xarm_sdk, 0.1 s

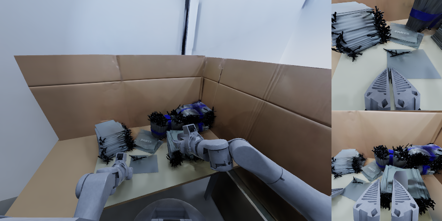R 383 -41 202, 75 29 -59, 36 -93 -1, 44. L 312 262 23, 61 6 -79, 9 -100 -1, 8. Base. Camera -115 26 705, 86 1 -51, 1 -100 0
right.set_servo_cartesian([382.7, -40.7, 201.6, -179.5, -53.7, 20.8])
right.set_gripper_position(314)
left.set_servo_cartesian([311.9, 261.6, 22.5, -179.5, -38.0, 5.0])
left.set_gripper_position(56)
base.move(0.0, 0.0, 0.0)

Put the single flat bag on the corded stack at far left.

right.set_servo_cartesian([382.8, -40.9, 201.8, -179.6, -53.8, 20.9])
right.set_gripper_position(318)
left.set_servo_cartesian([303.2, 269.8, 22.5, -179.6, -37.9, 5.1])
left.set_gripper_position(0)
